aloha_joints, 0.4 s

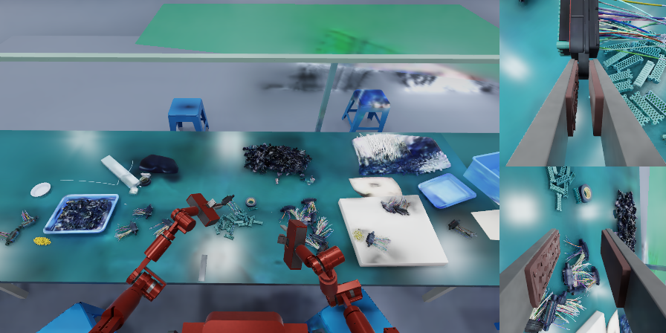R joints 148 -95 -108 -112 12 117 -59, 472 -146 270, 74 23 -64, 67 -11 74, 31. L joints -133 -89 129 -71 -28 56 17, 681 150 137, 58 -47 -66, -74 -64 -20, 7. Camera -60 -13 1259, 67 1 -74, 1 -100 0
[-2.325, -1.555, 2.255, -1.233, -0.497, 0.980, 0.297, 0.08, 2.581, -1.659, -1.881, -1.953, 0.202, 2.049, -1.038, 0.33]

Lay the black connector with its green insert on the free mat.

[-2.357, -1.565, 2.107, -0.889, -0.437, 0.908, -0.049, 0.00, 2.579, -1.661, -1.885, -1.946, 0.198, 2.049, -1.035, 0.34]
